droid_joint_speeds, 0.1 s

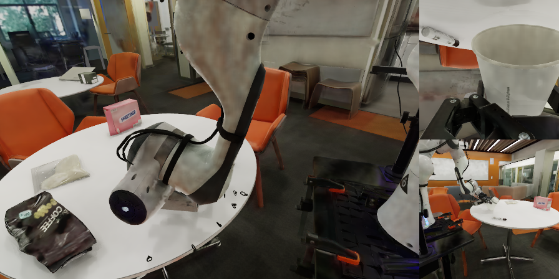R joints 32 43 -14 -112 -69 109 150, 576 -55 97, 19 -93 -30, 98 20 0, 74. Camera 280 456 463, 33 -81 -48, -93 -35 -5

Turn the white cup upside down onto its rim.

[0.00, 0.09, 0.01, 0.05, 0.01, 0.05, 0.08, 0.16]
